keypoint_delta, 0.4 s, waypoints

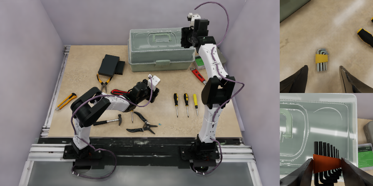R 278 733 747, -10 56 82, 99 -1 12, 47. L 87 899 504, 63 40 66, 73 -1 -69, 56. Camera 975, 1 88 48, 100 -1 0

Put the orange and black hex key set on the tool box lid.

R498509510556484518468484504 L505496505496492508502490501
